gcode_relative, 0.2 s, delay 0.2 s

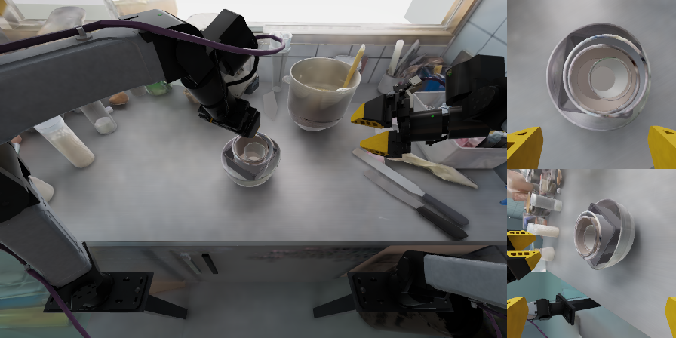R 276 -243 254, 39 77 -50, 10 -57 -81, 92. L 309 37 243, 42 -24 -88, -50 -87 0, 68. Camera -75 1 568, 61 -1 -79, 0 -100 1

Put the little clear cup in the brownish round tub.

T1 G91 G1 X0.0 Y0.0 Z0.0 A0.0 B0.0 C0.0 S93.0
T2 G91 G1 X0.5 Y0.5 Z1.4 A-0.2 B0.1 C0.0 S67.9
